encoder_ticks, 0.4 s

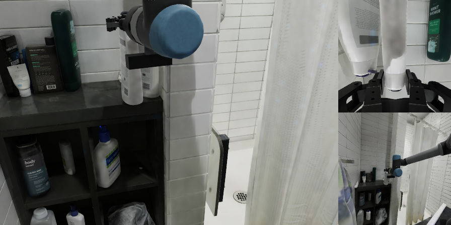R joints -160 -77 96 -16 -247 1, 635 267 503, 100 -5 -5, 5 100 0, 29. Camera -4 467 585, 81 -39 -44, -43 -90 0
224,1177,3145,1860,-765,2062,29

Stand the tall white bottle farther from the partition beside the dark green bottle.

237,1196,3115,1871,-740,2064,0
